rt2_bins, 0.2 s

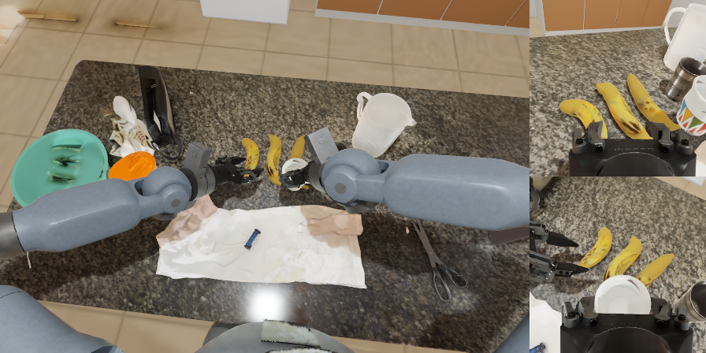R 478 -11 150, 42 27 -87, 56 -83 1, 73. L 508 107 100, 57 -51 -64, -50 -84 21, 66. Camera 122 31 886, 41 4 -91, 11 -99 0

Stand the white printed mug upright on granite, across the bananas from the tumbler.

0 128 128 128 128 128 128 175 109 113 136 119 97 93 69
